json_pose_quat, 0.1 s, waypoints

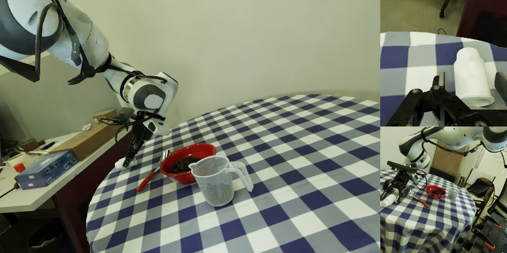R 615 297 24, -40 62 -67, 84 54 0, 66. Camera 119 -386 329, 77 56 -31, 47 -82 -32
{"arm": {"position": [0.615, 0.297, 0.024], "rotation": [0.356, -0.437, -0.803, -0.194], "gripper": 0.066}}

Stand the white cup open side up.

{"arm": {"position": [0.614, 0.297, 0.025], "rotation": [0.358, -0.437, -0.801, -0.196]}}
